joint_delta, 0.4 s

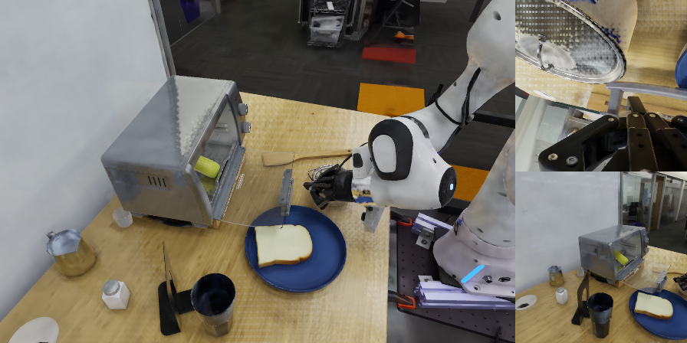R joints -18 -12 25 -168 -134 146 143, 406 -35 74, 71 -39 -59, 25 92 -30, 0. Camera 365 550 653, 22 -70 -68, -95 -30 0

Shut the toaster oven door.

R505533502523499492501501
